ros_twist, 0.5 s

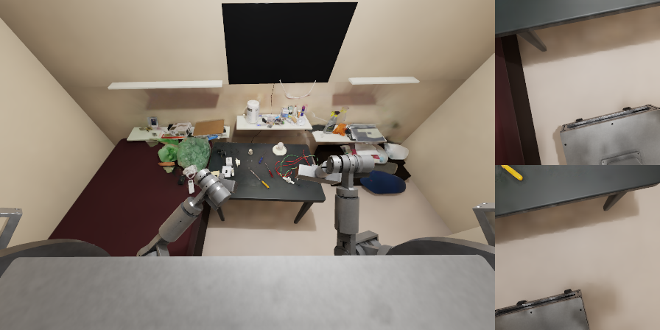R 508 -304 530, 39 -9 -91, -23 -97 0, 96. L 483 118 504, 40 -9 -91, -22 -97 0, 96. Base. Camera 62 1 1224, 61 0 -79, 0 -100 0

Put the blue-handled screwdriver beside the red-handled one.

right_twist: {linear: {x: 0.000, y: 0.000, z: 0.000}, angular: {x: 0.00, y: 0.00, z: 0.00}}
right_gripper: {position: 0.095}
left_twist: {linear: {x: 0.000, y: 0.000, z: 0.000}, angular: {x: 0.00, y: 0.00, z: 0.00}}
left_gripper: {position: 0.096}
cmd_vel: {linear: {x: 0.047, y: 0.008}, angular: {z: 0.010}}
